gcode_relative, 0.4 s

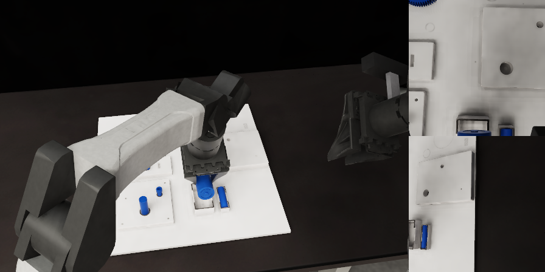R 314 -312 162, 48 38 -79, 1 -90 -43, 39. L 372 -72 76, 44 0 -90, 0 -100 0, 29. Camera -121 10 706, 69 -12 -71, -16 -99 0

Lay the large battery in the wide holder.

T1 G91 G1 X0.2 Y0.0 Z-1.1 A0.0 B0.0 C0.0 S39.7
T2 G91 G1 X0.5 Y0.3 Z-2.7 A-0.2 B-0.2 C0.0 S0.0
